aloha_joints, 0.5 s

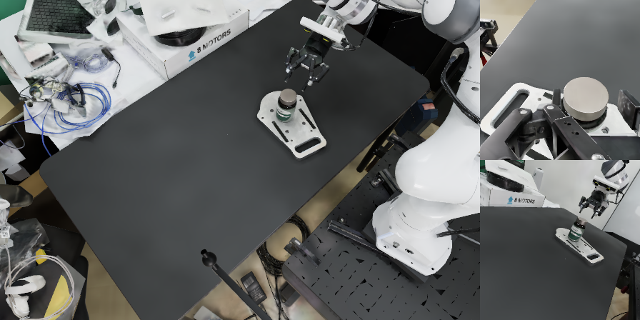R joints -53 40 24 -101 29 95 37, 502 -114 164, -14 86 -50, 99 16 0, 56. Camera 118 527 1034, 32 -33 -89, -71 -70 0
[-0.922, 0.691, 0.410, -1.764, 0.502, 1.665, 0.653, 0.67]

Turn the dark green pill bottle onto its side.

[-0.903, 0.711, 0.406, -1.770, 0.497, 1.689, 0.650, 1.00]
